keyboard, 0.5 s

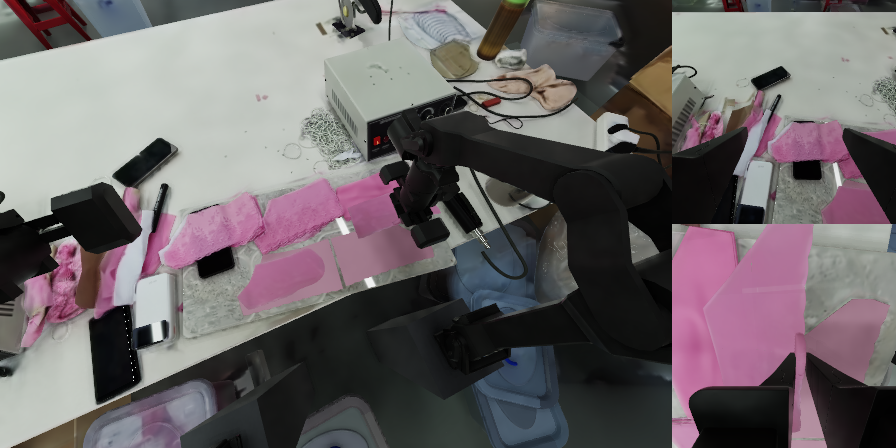R 150 495 241, 1 100 -2, 34 -2 -94, 7. L -318 264 128, -29 65 71, 93 0 38, 86. Camera 548, 0 91 42, 100 0 0

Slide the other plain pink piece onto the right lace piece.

R> a15 f12 s75 x7
